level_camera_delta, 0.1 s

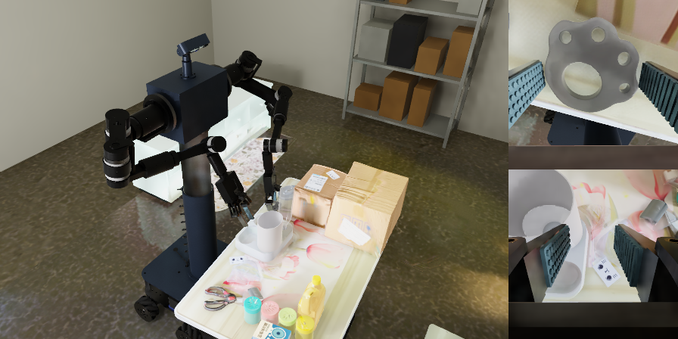R -27 1186 1373, 44 87 -24, -48 0 -88, 41. L 91 1394 1720, 11 99 -2, -21 1 -98, 81. Camera 1400, 0 56 83, 100 0 0

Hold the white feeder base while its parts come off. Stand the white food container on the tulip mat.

R500500500500500500502 L500488500500500500502
